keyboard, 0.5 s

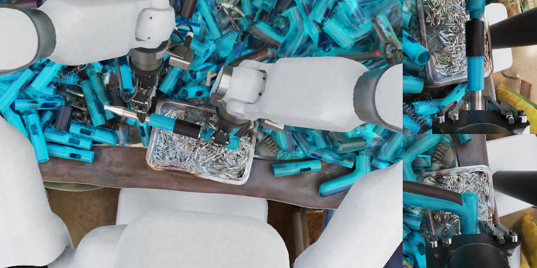R 30 1141 179, -19 97 -12, -28 -17 -95, 33. L -132 1144 224, -12 88 -46, -24 -47 -85, 21. Camera 1260, 0 99 16, 100 0 0

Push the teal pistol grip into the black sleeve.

R> a7 w1 x33 L> x21
